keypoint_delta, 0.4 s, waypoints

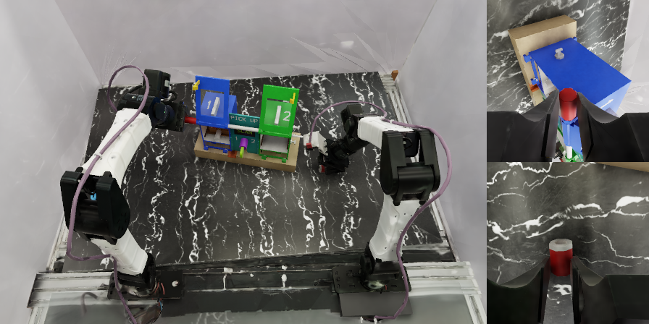R 245 950 539, -51 86 2, 5 1 100, 23. L -191 768 604, 3 83 55, 17 -55 82, 18. Camera 967, -2 86 51, 100 3 0

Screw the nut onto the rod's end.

R501448486501501514499500487 L500500500497507490502494510
